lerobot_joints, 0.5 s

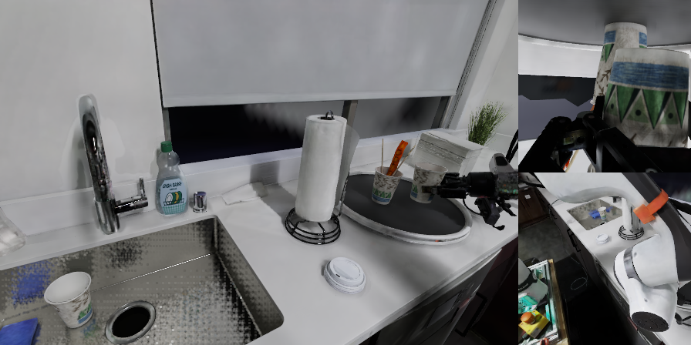R joints -17 31 -25 -118 98 99 -146, 600 -217 120, 75 60 -28, -63 78 -2, 72. Camera 143 553 461, 83 -36 -42, -37 -93 5
{"j1.pos": -17.0, "j2.pos": 30.7, "j3.pos": -25.5, "j4.pos": -118.2, "j5.pos": 97.9, "j6.pos": 99.2, "j7.pos": -146.1, "grip.pos": 81}

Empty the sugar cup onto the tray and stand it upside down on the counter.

{"j1.pos": -17.6, "j2.pos": 31.5, "j3.pos": -26.0, "j4.pos": -117.6, "j5.pos": 96.0, "j6.pos": 96.8, "j7.pos": -145.6, "grip.pos": 82}
